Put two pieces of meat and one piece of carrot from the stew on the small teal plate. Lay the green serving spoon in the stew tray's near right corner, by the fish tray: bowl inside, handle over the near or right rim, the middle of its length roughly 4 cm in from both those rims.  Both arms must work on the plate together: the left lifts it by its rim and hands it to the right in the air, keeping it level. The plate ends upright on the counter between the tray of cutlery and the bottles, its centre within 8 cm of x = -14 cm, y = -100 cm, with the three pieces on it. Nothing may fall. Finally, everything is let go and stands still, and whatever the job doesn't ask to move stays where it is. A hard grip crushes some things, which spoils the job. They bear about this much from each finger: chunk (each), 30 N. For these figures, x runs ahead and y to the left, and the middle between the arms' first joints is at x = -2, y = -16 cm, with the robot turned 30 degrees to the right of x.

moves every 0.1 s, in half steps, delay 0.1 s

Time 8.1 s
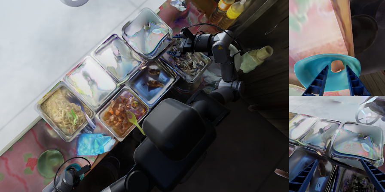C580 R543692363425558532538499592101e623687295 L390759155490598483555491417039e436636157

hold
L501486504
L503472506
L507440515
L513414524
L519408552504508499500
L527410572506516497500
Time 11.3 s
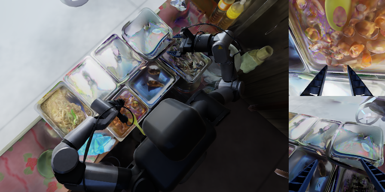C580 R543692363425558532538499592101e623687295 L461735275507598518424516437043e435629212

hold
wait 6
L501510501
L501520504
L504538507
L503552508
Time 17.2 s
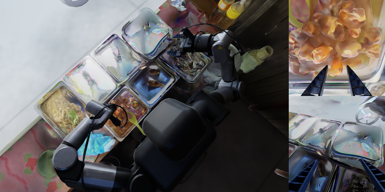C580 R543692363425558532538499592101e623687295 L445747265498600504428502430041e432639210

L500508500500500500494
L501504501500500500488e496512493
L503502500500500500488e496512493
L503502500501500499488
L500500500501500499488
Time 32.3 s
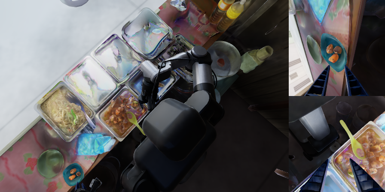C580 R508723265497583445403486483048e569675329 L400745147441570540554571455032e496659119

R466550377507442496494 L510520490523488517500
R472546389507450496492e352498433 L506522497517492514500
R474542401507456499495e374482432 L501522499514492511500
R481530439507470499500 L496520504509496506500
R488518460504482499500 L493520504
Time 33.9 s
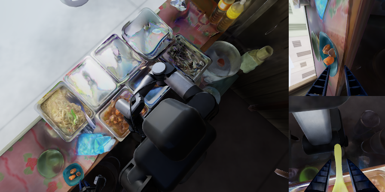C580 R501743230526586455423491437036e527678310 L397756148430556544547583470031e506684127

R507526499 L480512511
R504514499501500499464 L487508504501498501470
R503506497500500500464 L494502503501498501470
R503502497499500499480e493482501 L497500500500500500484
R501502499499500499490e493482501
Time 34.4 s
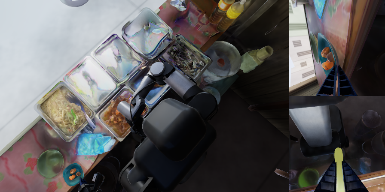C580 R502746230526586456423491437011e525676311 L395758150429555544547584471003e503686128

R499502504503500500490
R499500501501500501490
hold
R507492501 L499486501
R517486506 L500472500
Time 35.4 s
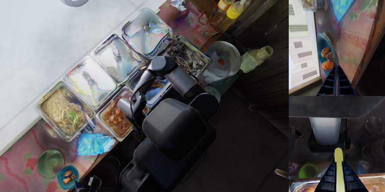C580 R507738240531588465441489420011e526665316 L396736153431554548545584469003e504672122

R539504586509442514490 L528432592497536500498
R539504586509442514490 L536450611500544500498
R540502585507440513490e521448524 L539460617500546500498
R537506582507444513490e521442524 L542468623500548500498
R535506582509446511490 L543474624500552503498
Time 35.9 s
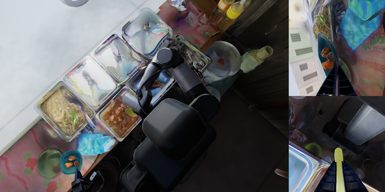C580 R518739262532594488494489401011e531657321 L405724182455555570530583454003e498664120

R524526555506464503490 L546484621500552503498e445518505
R514546531504482493490 L549490618500550500498
R510542513501492493490e480496486 L550492617501550499498
R506532503e479480487 L552496616501552501498
R500514506501500499514 L553498611501552501498
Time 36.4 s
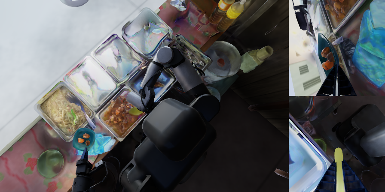C580 R521747269534594496512492401011e532654322 L418721212492555583505583445003e480667123

R500506503501500499511 L552498607500552500498
R499502501500500500508 L549496601501552499498e404526549
R497502503e490478493 L549496599503552500498e406532562
Re489476492 L547496597501550501498
R499500507 L549494593501550501498
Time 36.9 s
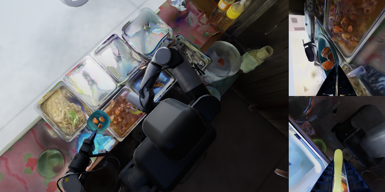C580 R521748270535594496512491401021e530651321 L432722238531555577480583449003e457672136

L543494584501550501498
L539496580501546501498
L527494561501532501498
L517494539501520501498
L507498518501510501498
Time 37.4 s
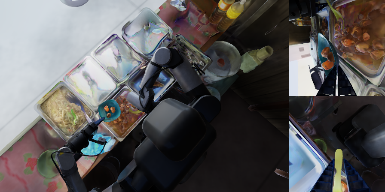C580 R521748270535594496512492401021e529650321 L441721254554555563464583458003e441677154

L504500507
hold
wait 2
R494484500500504500500
R490468499500508500500
R479452502501528501500
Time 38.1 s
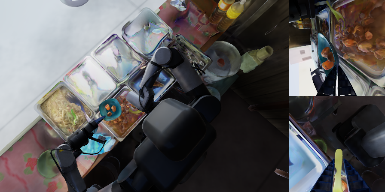C580 R521745270535593496510492401021e531648322 L441721255556555562463583459003e440678156

R472442503501546501500
R463446509501564501500
R460456512501578501500
R460466512501586501500
R462472513501590501500
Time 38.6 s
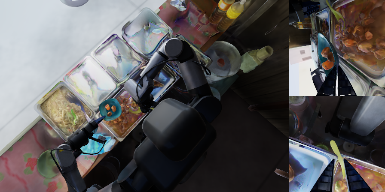C580 R513733271527594477449494414021e540640327 L441721255556555562463583459003e440678156

R465476513501588501500
R466478512501588501500
R468480513500588500500
R469482514500588500500e552500515
R469482514499586499500e548506514
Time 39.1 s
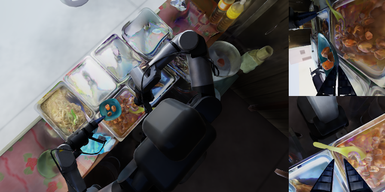C580 R503728276501594467402495482021e553636331 L441721255556555562463583459003e440678156

R468482507491586497500
R463482512489586494500
R465480516486582492500
R462480516482580487500
R461480517479580485500e513512504
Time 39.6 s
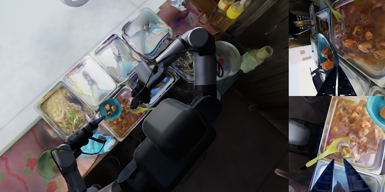C580 R494723278481592465415503553021e560635332 L441721255556555562463583459003e440678156

R458480517472578480500e513524507
R458480514463574481500
R455480517456570479500
R455480520450566479500
R454482522446564481500
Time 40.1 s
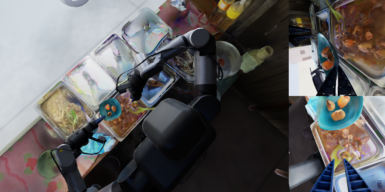C580 R482717282469581450476544587021e563641334 L441721255556555562463583459003e440678156

R453482519443562483500
R455488515443560483505e520554505
R455494512446558483505e518554504
R458502498455548486500
R460508489462540488500
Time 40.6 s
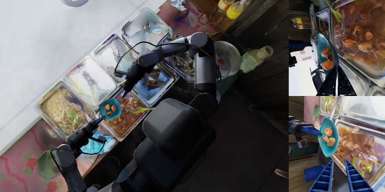C580 R470713285449559438525580555025e566650335 L441721255556555562463583459003e440678156

R470514482474524492500
R479520479486514494500
R490512485491506497500
R500504492
hold
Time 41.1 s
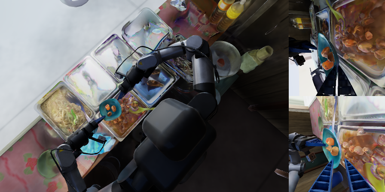C580 R465716282443553437534585541025e565655334 L441721255556555562463583459003e440678156

hold
hold
R494506492
R487514485
R481520479
R481524476
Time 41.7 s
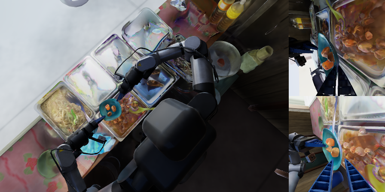C580 R462718279443553437534585540025e562657334 L441721255556555562463583459003e440678156

R486520480
R489514486
R491508492501502501475
R496502496501500501475
R500500497500500500489
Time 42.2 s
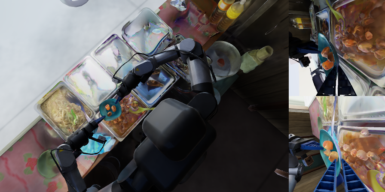C580 R460722276442553438534585540003e559659333 L441721255556555562463583459003e440678156

hold
hold
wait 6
L500498500500500500522
L500498500500500500522
L491492492500500500523
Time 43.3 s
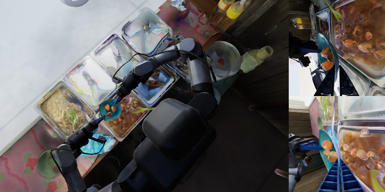C580 R460721276442552438534585540003e559659333 L441721255556555562463583459021e440677156

L483486483500500500511
L466472466500498500525e493460485
L457462452499498499521e493448479
L463474458497498500520
L476482473499498501510
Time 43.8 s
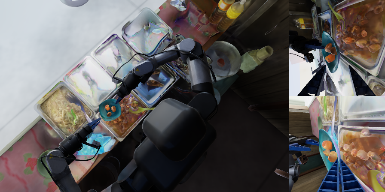C580 R460721276442552438534585540003e559659333 L435714248556555562463584460055e439671154

L487492485499500499505
L493498493
Le499490499
Le497488497
L496502499
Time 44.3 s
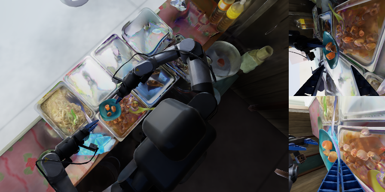C580 R460721276442553438534585540003e559659333 L433713246556555562463584459059e438669153

hold
hold
hold
hold
hold
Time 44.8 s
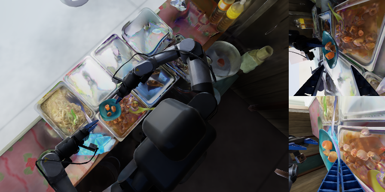C580 R460721276442553438534585540003e559659333 L433713246556555562463584459059e438668153

hold
hold
R510500513
R519500524500504500498
R541502555500512500498
R563502576500516500498
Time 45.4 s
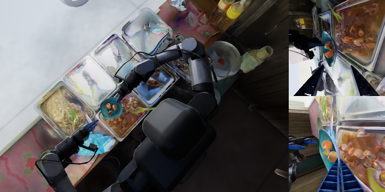C580 R464721281440552439535585539003e566658334 L433713246556555562463584459059e438668153

R580504598500522497498
R587504605500522497498
R591506610499524499498
R593506608499526499498
R597506607500528497498
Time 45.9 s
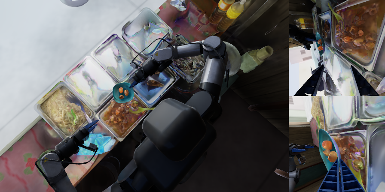C580 R486722307430552452542585531003e590653332 L433713246556555562463584459059e438668153

R597506607500528497498e582474468
R600508607499530496498e572472467
R604510605499532496498
R607510602500534497498
R607510600500536497498
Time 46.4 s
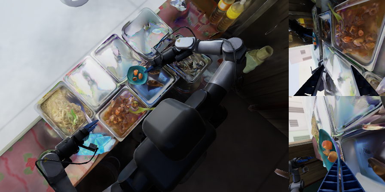C580 R510722334419552472549585518003e607645325 L433713246556555562463584459059e438668153

R610512597499538496498
R613510594500540497498
R615510591500542497498
R618514588499544496498
R620512587499546496498
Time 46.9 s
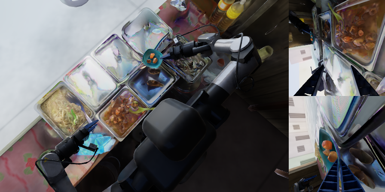C580 R538724359415552504552585498003e612636320 L433713246556555562463584459059e438668153

R619510584499546496498
R621508580499548496498
R619508578500550497498
R621508574500552497498
R618506571500552497498
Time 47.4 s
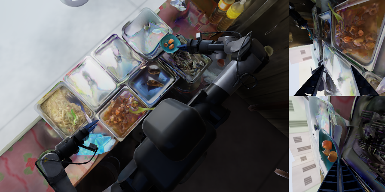C580 R565725379424553537547585477003e613633318 L433713246556555562463584459059e438668153

R615506566500550497498
R612504563500550497498
R611506561499550499498
R608504561500550500498
R608504559500552500498
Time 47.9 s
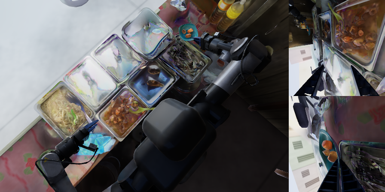C580 R594726397450553568531585457003e614633318 L433713246556555562463584459059e438668153

R607504557499552499498
R604512557499550499498
R598516557501550499498
R567548543503536500498
R538576529501522501498
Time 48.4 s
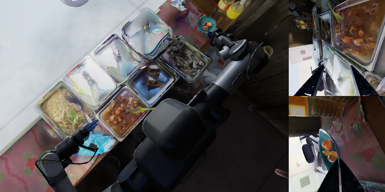C580 R623730412487554583510584447003e615640318 L433713246556555562463584459059e438668153

R516594513500510503498
R499588507e517604480
R496582504e511598477
R511574500
R506550500
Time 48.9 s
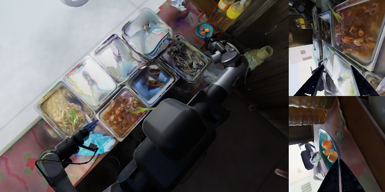C580 R627755414493554584506584446003e617664316 L433713246556555562463584459059e438668153

R494526506
R497508506
R497502503
hold
hold
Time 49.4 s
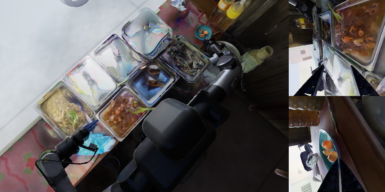C580 R626758415492553584505585447003e616670315 L433713246556555562463584459059e438668153

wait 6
R500500500500500500518
R500500500500500500518
R501494490500500500512
R503488483
R507476476
R505468472
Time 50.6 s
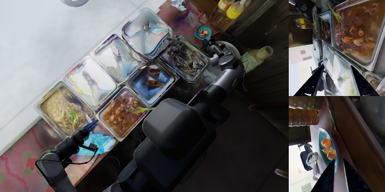C580 R626757412492553584505585447019e617667315 L433713246556555562463584459059e438668153

R507444482499500499520
R506424494499500499520
R504414504501500499526
R503422500501500499517
R504446499500500497514
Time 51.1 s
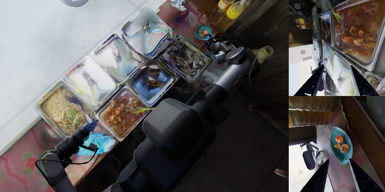C580 R626739410492553584504585447054e619648316 L433713246556555562463584459059e438668153

R504466499500500497506
R503486497
R503494500
R504498499
R503498500
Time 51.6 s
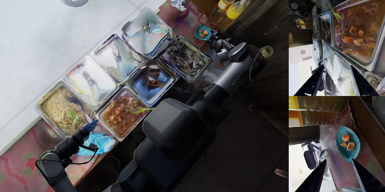C580 R626735409493553584504585447059e617642317 L433713246556555562463584459059e438668153

hold
R503496500
hold
hold
hold
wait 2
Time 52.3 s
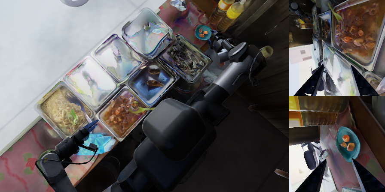C580 R626735409493553584505585447059e617642317 L433713246556555562463584459059e438668153

hold
hold
hold
hold
hold
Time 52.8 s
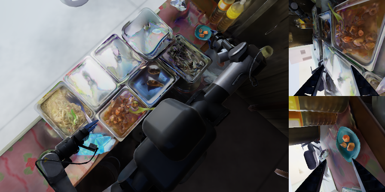C580 R626735409493553584505585447059e617641317 L433713246556555562463584459059e438668153

hold
hold
hold
hold
hold
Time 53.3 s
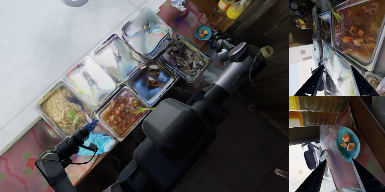C580 R626735409493553584505585447059e617641317 L433713246556555562463584459059e438668153

done
